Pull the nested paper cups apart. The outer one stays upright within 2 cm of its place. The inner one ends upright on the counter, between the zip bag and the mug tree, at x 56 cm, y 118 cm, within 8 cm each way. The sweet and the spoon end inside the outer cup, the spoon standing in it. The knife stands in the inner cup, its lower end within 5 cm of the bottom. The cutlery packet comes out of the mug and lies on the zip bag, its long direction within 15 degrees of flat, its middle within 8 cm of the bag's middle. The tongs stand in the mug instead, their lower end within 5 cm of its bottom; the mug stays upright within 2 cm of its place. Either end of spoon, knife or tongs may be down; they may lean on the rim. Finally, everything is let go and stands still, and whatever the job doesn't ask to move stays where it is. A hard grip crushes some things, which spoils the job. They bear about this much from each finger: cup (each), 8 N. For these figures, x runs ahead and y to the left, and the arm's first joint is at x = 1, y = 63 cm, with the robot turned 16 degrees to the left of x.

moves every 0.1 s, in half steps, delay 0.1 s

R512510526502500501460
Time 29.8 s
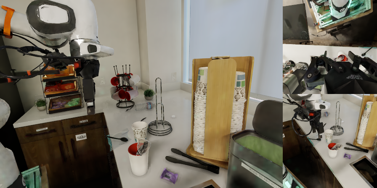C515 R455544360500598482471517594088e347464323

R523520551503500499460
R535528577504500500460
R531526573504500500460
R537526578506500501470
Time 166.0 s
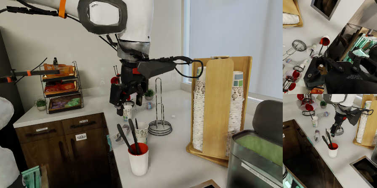C515 R485545364486598515437503422089e379453334

hold
hold
hold
hold
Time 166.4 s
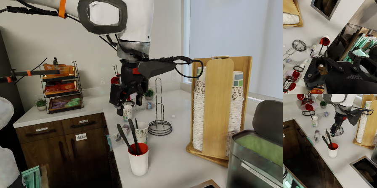C515 R485545364486598515437503422089e379453334

done
